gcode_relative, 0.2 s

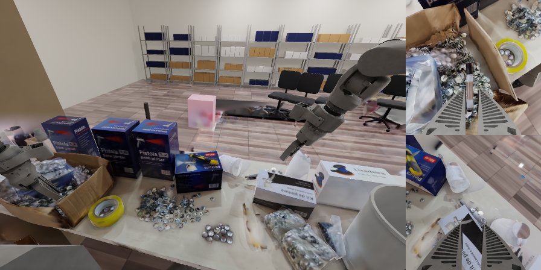R 304 -325 228, 29 18 -94, 54 -84 0, 44. L 201 585 114, 17 -18 -97, -71 -71 1, 26. Base. Camera -229 25 635, 86 -1 -51, 0 -100 1

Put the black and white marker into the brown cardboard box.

T1 G91 G1 X0.0 Y0.0 Z0.0 A0.0 B0.0 C0.0 S44.6
T2 G91 G1 X0.2 Y-0.6 Z40.9 A0.0 B0.0 C0.0 S26.8
